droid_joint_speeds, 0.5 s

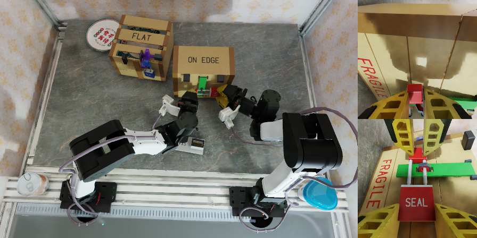R joints -1 107 28 63 -58 -94, 362 -162 103, 51 85 -14, 22 2 97, 37. L joints -56 119 56 47 -45 -104, 356 -62 102, 95 -22 -21, 22 1 98, 15. Camera 10 -29 844, 32 2 -95, 3 -100 -1

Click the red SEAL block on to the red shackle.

[0.00, 0.00, 0.00, 0.01, 0.01, 0.00, 1.00, 0.00, 0.00, 0.00, 0.00, 0.00, 0.00, 1.00]
